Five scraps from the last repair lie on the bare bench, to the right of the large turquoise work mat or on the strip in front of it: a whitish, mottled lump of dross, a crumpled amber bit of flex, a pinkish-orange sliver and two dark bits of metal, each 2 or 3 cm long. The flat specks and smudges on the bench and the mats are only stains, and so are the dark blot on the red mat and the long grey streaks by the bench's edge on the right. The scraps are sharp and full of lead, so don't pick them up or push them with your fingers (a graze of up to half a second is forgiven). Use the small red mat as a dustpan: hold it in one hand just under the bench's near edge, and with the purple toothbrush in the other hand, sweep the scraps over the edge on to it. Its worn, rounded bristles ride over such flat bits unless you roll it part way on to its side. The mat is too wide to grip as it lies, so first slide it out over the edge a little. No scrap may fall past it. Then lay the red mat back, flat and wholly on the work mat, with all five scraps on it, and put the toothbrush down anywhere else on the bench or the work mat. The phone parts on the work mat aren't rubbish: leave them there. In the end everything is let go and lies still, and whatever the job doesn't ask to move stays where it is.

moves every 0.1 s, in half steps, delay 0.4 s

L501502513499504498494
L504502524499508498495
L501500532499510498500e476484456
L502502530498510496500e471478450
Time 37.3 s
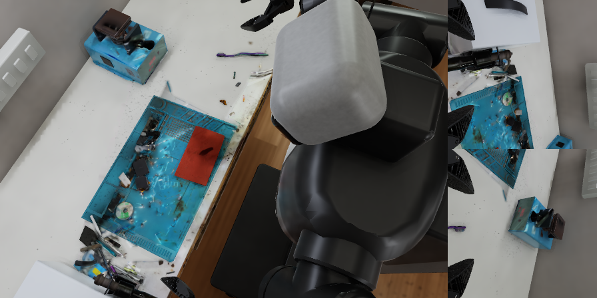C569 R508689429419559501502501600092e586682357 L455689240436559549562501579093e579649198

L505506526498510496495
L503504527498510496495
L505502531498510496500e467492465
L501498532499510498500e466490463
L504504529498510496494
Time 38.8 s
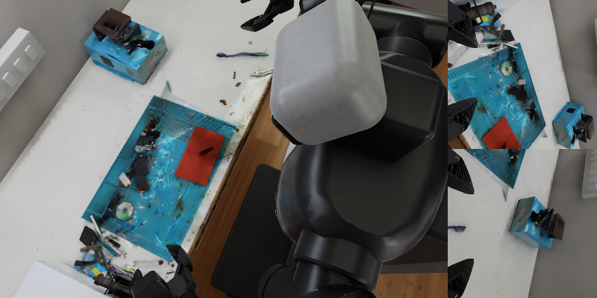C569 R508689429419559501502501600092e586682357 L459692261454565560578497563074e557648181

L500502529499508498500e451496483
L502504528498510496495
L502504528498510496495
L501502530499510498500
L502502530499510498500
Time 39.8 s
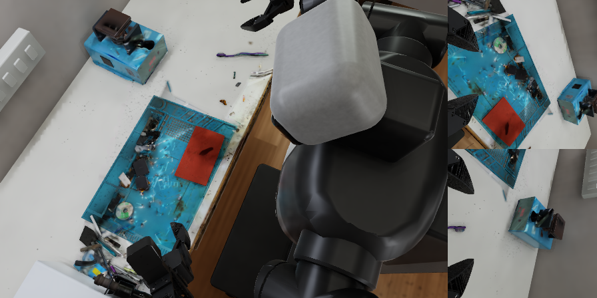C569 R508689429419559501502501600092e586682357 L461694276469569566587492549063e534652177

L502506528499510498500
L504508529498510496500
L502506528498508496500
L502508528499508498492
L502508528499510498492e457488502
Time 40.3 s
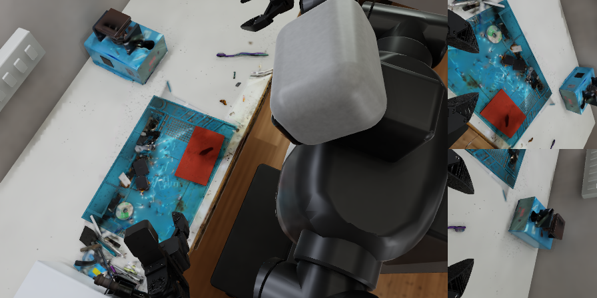C569 R508689429419559501502501600092e586682357 L461695283476570568590490542059e523652177

L503508527498510496494e455488503
L500510524499508498500
L501510526499508498500
L503510527498510496500
L503510527498510496500
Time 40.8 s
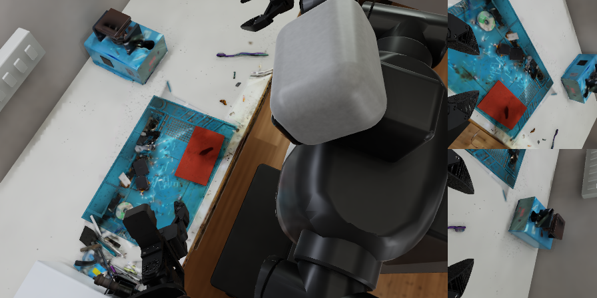C569 R508689429419559501502501600092e586682357 L463697290484571569593487535053e512653180

L503510527499508498500
L503512525499508498494
L503512527500508496494
L502512528500508496495
L502510528501508497500e470502520
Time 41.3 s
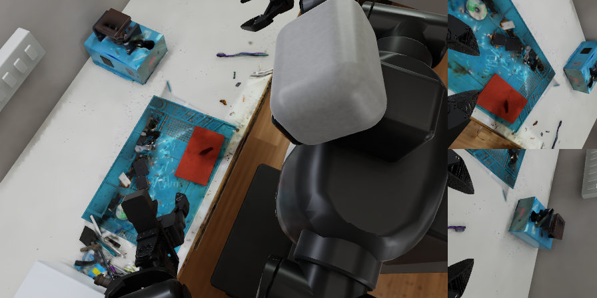C569 R508689429419559501502501600092e586682357 L464700296491572569595485528052e503653183

L503512527499508498500e470500520
L503514525498508496500
L503514525498508496500
L503512525499508498500
L503512527499508498495
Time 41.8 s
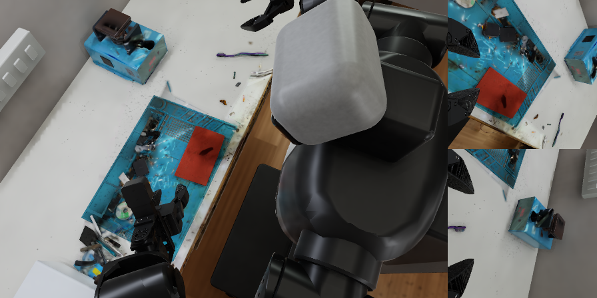C569 R508689429419559501502501600092e586682357 L465703303498572569596482521046e497655189

L503514527500508496495
L503514527500508496500
L503514525499508498500
L503514527499508498500
L503514527498508496500
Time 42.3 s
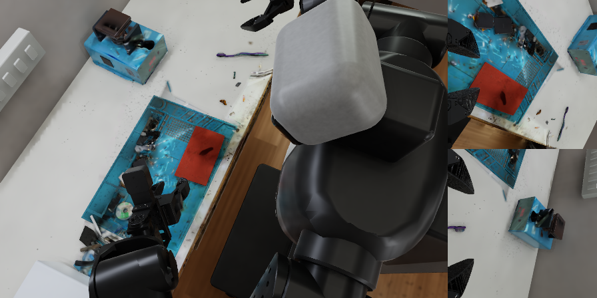C569 R508689429419559501502501600092e586682357 L465707309505573568597480514044e491657194

L503514527500508496500
L503514525501508497500
L503514525499508498500
L503514527499508498500
L503514527499508498500
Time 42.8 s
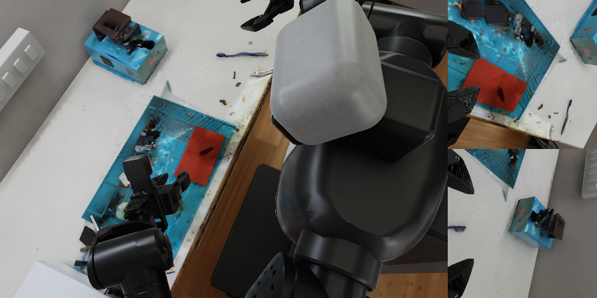C569 R508689429419559501502501600092e586682357 L466711315512573567597477507041e487659201

L504514524498508496500
L503514527500508496494
L502514528501508497494
L503516525499508498500
L503514525499508498500
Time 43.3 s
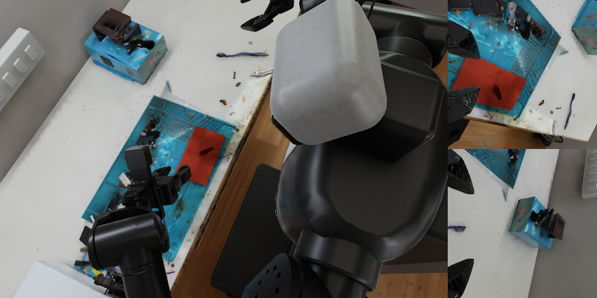C569 R508689429419559501502501600092e586682357 L467715321519574565597475501041e483660207

L503514525499508498500
L503514525498508496500
L503514527498506496500
L501512526501506497500
L503506516
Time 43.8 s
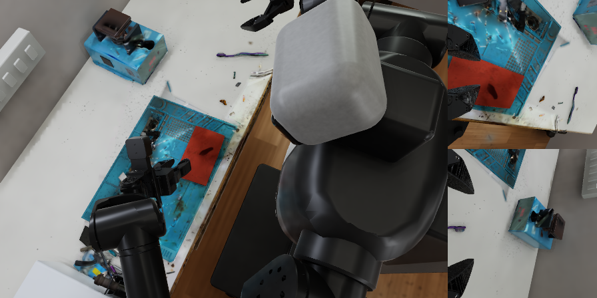C569 R508689429419559501502501600092e586682357 L468718328525573563596472494036e480660214

L499508513500504500500
L501510517499506498500
L502510519499506498500
L501508517
L501508517499504498500
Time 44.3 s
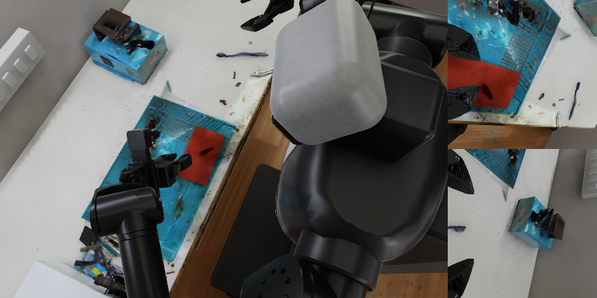C569 R508689429419559501502501600092e586682357 L469721333531573562595470489036e477660220

L500506515
L499504512500504500500
L500504509500504500494
L500506509500504500494
L500504511500504500495
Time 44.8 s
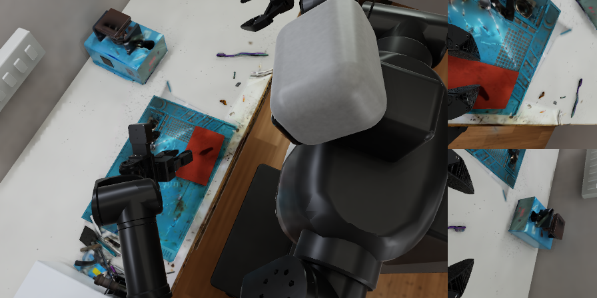C569 R508689429419559501502501600092e586682357 L470724336534573560594468485036e476660225

L500504511
L500502511500502500500
L501504508
L500504509501502497500
L500504511
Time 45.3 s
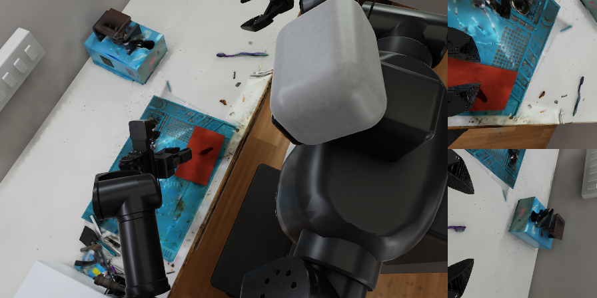C569 R508689429419559501502501600092e586682357 L470725339536573558593467483030e475660228

L498504510500504500500
L500504511
L500504509
L501504508499502498500
L499502507
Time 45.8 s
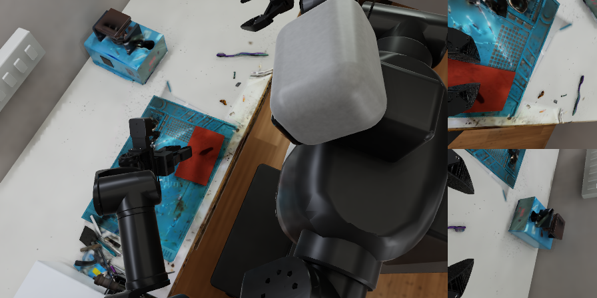C569 R508689429419559501502501600092e586682357 L470727341539572558592466481030e474660230

L498500505
hold
hold
hold
R504510500
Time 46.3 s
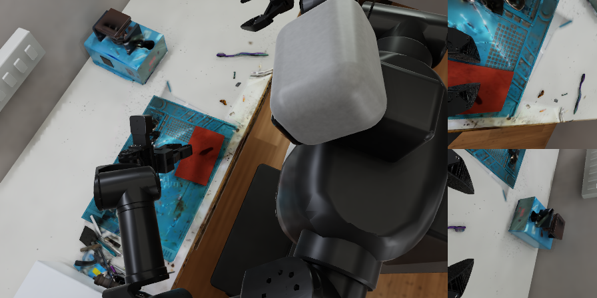C569 R508689429419559501502501600092e587682357 L470728342540572557591465480030e474660233

R512520501501500497500
R516528502498500496493e540492502 L500506500
R514526502498500496493e549488506 L503514501
R518530501499500494490 L505520502
R514528498500500496493 L507522501
R513526499500500496493e538488502 L506522499
R515528500e547484507 L506522499
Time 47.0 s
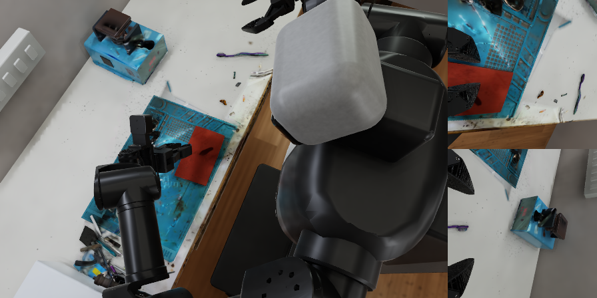C569 R509692429419559501502501600090e590681356 L470728343540572557592466479030e474660233

R520530500499498494494 L506520499
R517530499498498495495 L504518500
R512526501500500496494 L511512495
R513526501500500496495e529488502 L520506491
R513528499498500496494e535486504 L523506483
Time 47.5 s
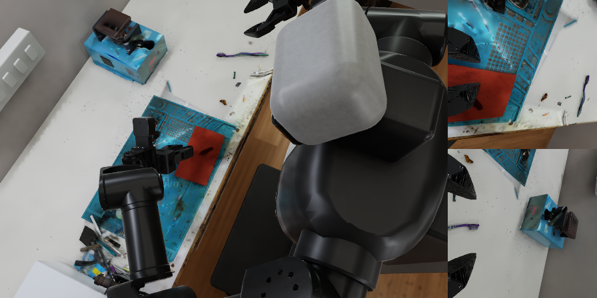C569 R513698429422562501502500600079e599679356 L471733343540572557592466479030e475661234

R518528501500500496495 L519506478
R515528500500500496493 L521506478
R513528501498500496495 L521506478
R513528501498500496494e527486506 L521506478
R514528498e531484506 L518506477
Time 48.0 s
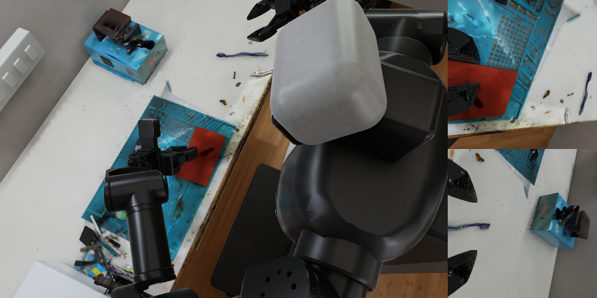C569 R516705430424565501502500600071e604676357 L474734342540572557592466479030e476663232

R517528499500498496494 L521506478
R515528500500498496495 L521506478
R513526501500500496493 L521506478
R513526501500500496495e520486506 L519506478
R508518499e522486510 L512506483
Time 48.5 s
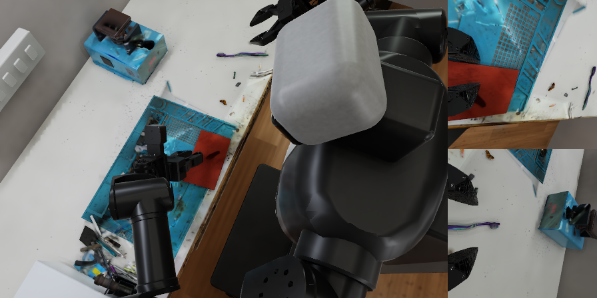C569 R519711430425566501502500600063e609674357 L478734338540572557592466479030e478663228

R510516498498498496495 L512506483
R510518498 L514506483
R509516500499500498500 L514506483
R508518499501500497495 L508502488
R508516499e519486507 L503496492
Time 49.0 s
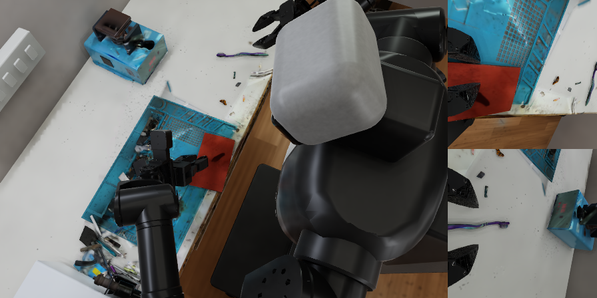C569 R522716431427568501501500600055e613672357 L482734335540572557592466479030e479664224

R508518499498500496500e520484511 L500494496
R511516500 L498492496
R505512498 L497492497
R506510499 L495492498
R504510498 L496492500
